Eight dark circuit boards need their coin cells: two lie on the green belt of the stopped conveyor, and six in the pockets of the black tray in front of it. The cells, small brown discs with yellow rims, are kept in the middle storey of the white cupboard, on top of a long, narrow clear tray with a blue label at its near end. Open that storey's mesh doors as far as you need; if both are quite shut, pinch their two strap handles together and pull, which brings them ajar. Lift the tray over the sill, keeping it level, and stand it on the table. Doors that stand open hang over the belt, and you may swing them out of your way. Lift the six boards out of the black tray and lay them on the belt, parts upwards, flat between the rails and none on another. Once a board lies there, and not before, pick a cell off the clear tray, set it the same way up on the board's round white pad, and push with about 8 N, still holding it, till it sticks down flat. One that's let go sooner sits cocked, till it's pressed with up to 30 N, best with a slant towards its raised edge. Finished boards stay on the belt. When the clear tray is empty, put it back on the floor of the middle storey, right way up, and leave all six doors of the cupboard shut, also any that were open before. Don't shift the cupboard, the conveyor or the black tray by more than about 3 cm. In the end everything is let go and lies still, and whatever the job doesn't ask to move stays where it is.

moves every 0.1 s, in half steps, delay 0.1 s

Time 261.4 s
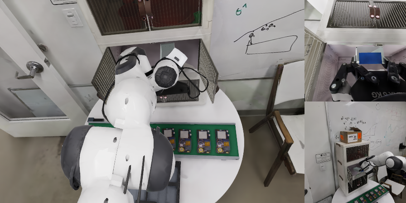C557 R485701428500568573400501499071e465607289

R497512592
R501512571
R499506550
R499514533
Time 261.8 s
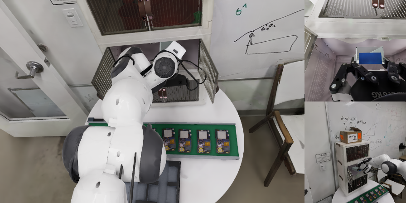C557 R484703438500568573400501499071e460615293

R500524520
R500534514
R500542511
R500544511
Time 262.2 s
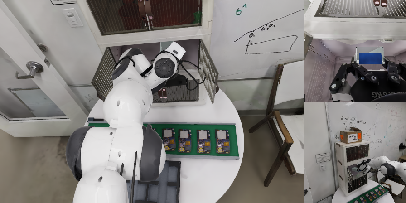C557 R484706439500568573400501500071e460619295

R500542511
R499544510
R500548508
R502544507
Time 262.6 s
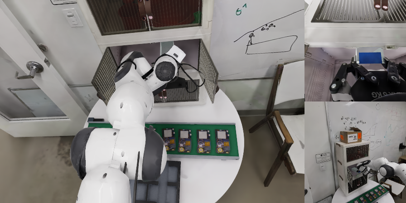C557 R484712440500568573400500500072e460624296

R502538507
R502532507
R502528507
R503520506
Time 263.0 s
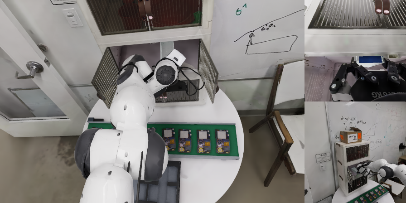C557 R484717440500568573400500500072e460627297

R503512506
R503508506
R503504506
R503504506
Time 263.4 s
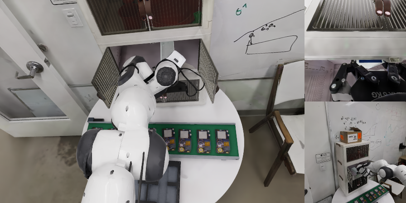C557 R484719440500568573400500500071e461629297

R501504504
R501502504
hold
hold
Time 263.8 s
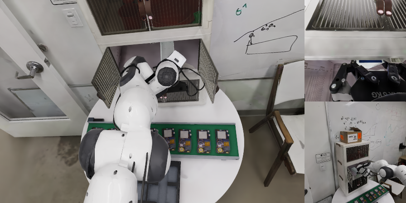C557 R484719441499568573400500499071e462630297

hold
hold
hold
hold
R499502499499500501516
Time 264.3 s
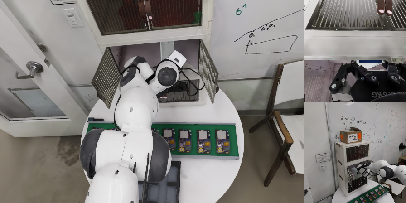C557 R485719441499568574400500499071e462630297

R499502499499500501516
R499502499499500501516
R499502499499500501510
hold
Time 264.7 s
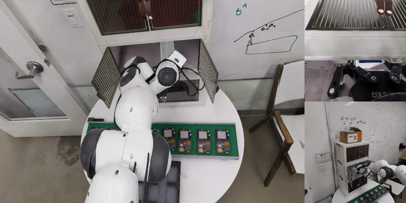C557 R485719441499568574400500500087e462630297

hold
R498482493
R500464486
R500442472
R499424455
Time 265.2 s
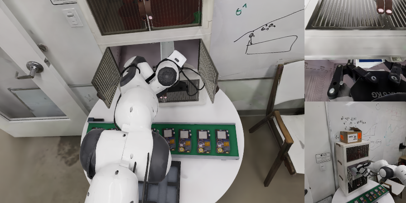C557 R485718441500567574400500500087e462629297

R499416426
R496412401
R494416377494496497500
R491422357493496499500
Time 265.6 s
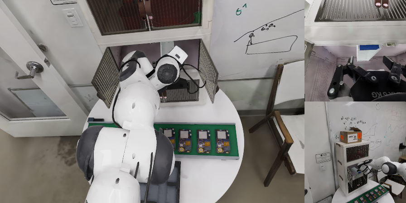C557 R486707438500566575400498501087e466619293

R497422342490492496500
R504422332487486493500
R523418330484480490491
R535414331481476488491
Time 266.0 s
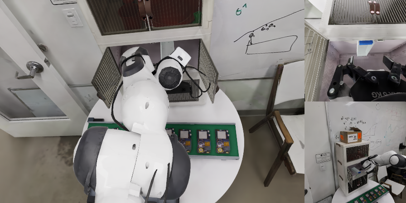C557 R488695424499566575400498500087e473602283

R542412330479472488485
R550408328479470488492e471362360
R559402318476466485484e459370355
R569402308473464485490
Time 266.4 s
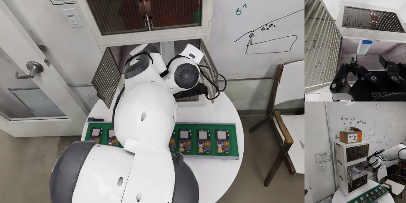C557 R497682407493570571401502488069e475586268

R576404301471464486481
R580406296470464485489
R587414301471462483477
R592420310471460483486
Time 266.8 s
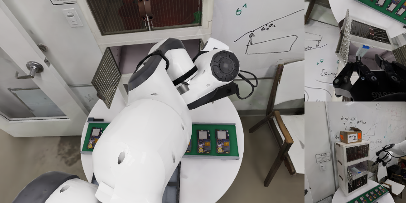C557 R511667384486579560405505471048e471574251

R602442365481456482472
R610458423491454483482
R605480501504456484474
R599500556511458486482
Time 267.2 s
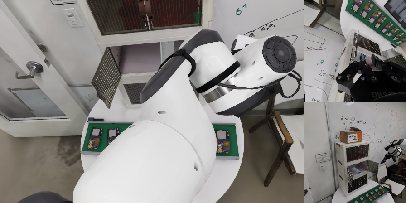C557 R529657365484586549412510453022e470570244

R586522598517462488483
R577536619518466493492
R556550621515474496493
R534558617511480497500
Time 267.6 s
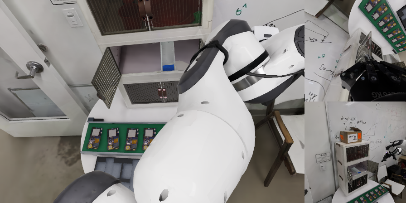C557 R542659375482584552421519441000e482578251

R516560607507486498500
R506560603506490500500
R504538576506494500500
R505518549504496499500
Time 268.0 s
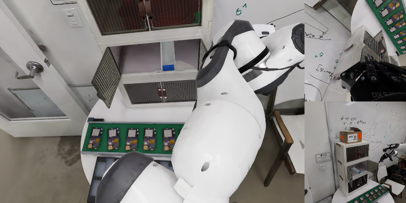C557 R545669389479582553425521437000e491590260

R488500521e489504514
R468488505
R448486497
R432484487501502499500
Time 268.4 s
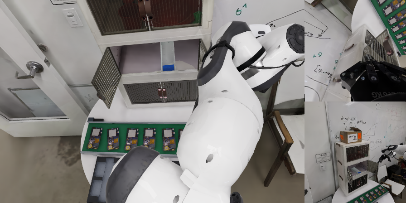C557 R544672394478582553426522436000e492594264

R422486474501510501500
R416486463499516504500
R393486458497528509500
R372486454497538511500
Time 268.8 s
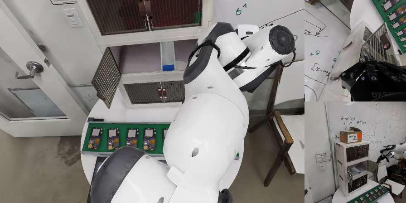C557 R535672394480582554424521439000e487589263

R352488463495548514500
R340490470493554516500
R341490488495558517500
R350490502496562518500
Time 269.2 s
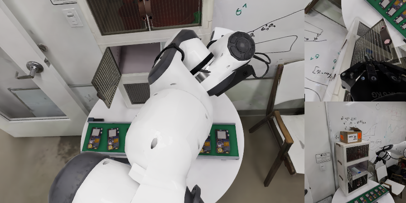C557 R516671396486581556411514457000e477581261

R372492520497560517500
R390494536496560516500
R415496554496554513500
R429496570496550513500
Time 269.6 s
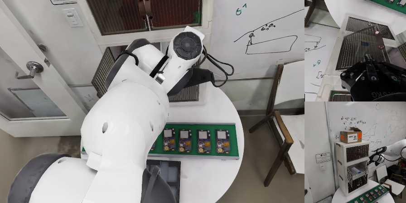C557 R495670403495581558401505485000e466579263

R452496584500534508500
R470498594501522504500
R490502588501512501500
R501504576500506500500
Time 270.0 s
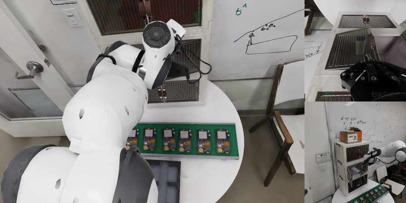C557 R484669414501582558400500502000e460582270

R506506551
R508502530
R507500518
R506498517
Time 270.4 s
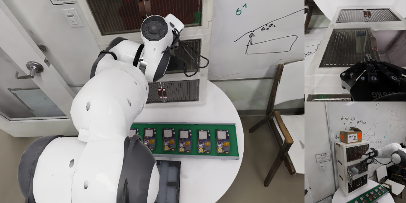C557 R484670422502581559400500503000e460587275

R503496511
R502496510
R502496510
R502496510
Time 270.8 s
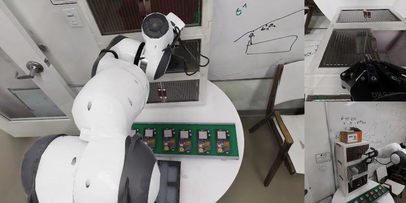C557 R485671422502582558400500503000e460588276

R500496483
R501496456
R499496429
R497496400
R496494407
R493490421
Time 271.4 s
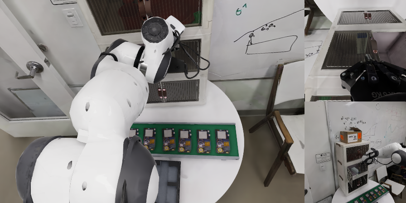C557 R485671418503582558400501505000e460586274

R491488441
R491490455
R491494463
R494498466
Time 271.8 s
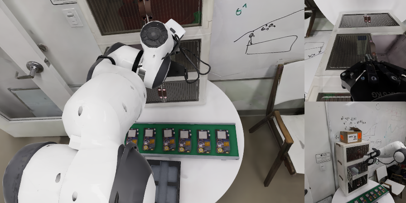C557 R485670414503581558400501505000e459582270

R494506472
R495510479
R497512489
R499510499
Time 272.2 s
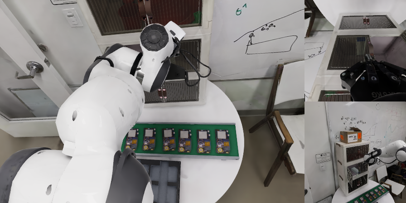C557 R484669410502582558400500504000e459580267

R501506504
R502500507
R503500508
R502500507
R502500507
R502500507
R502500507
R502500507
R502500507
R502500507
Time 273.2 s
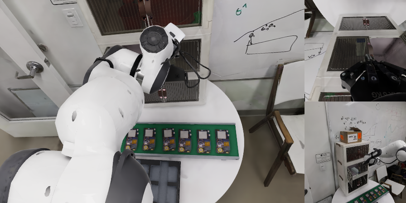C557 R484670409502582557400500503000e459579267

R500502506
R500504506
R500504503
R500504503
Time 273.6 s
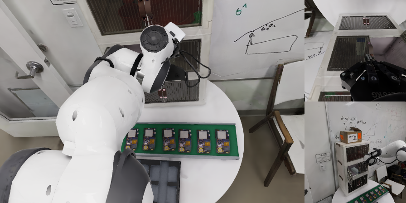C557 R484670410502582558400500503000e459580267

hold
hold
hold
hold
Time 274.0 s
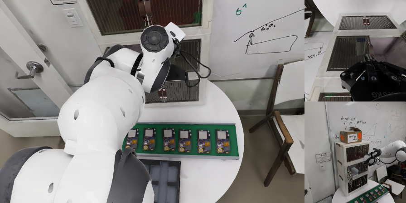C557 R484670410502582558400500503000e459580267

hold
R467478474500508503500
R436458449500516506500
R403438422500524508500
R384424399499528507500
R378420382499530507500
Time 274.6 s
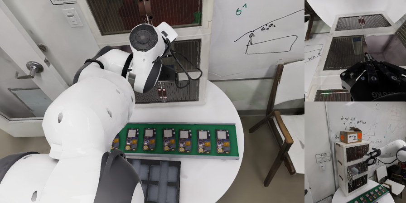C557 R476666408503582558401496510000e455577264

R381426376499532507500
R386438376500534508500
R389450379499534510500
R386462387499536510500
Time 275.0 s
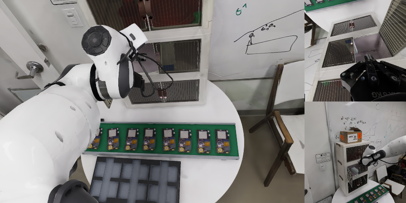C557 R456654397508581558403492524000e448569251

R382468394499536510500
R373480410499540510500
R363490423500540511500
R361508446502542510500
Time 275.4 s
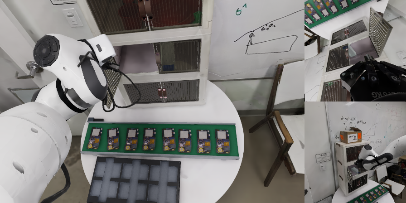C557 R436649387513582556409487540000e445565240

R364522465504542510500
R374538489504540507500
R379546513504540507500
R400558543506534506500
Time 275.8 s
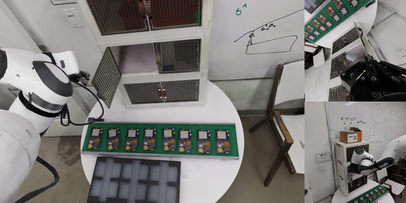C557 R413652381518583553419481556000e441566241

R418568562504528504500
R452570576504520501500
R477570581503512500500
R494564581504508499500e467548583
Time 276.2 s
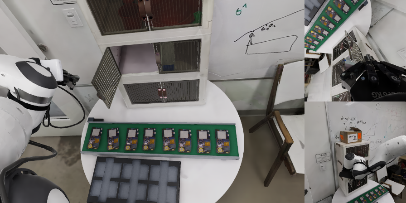C557 R401662387522583552428478565000e437570252

R501558579503506497500e470548574
R500538558506502497500
R494520538
R507506518
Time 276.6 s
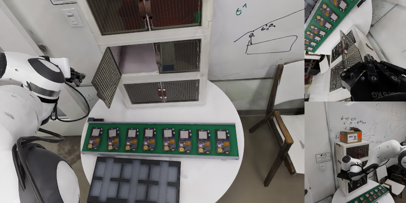C557 R402670396524583550429479568000e434576262

R525496502
R541494495
R551494488
R556496479503496497500
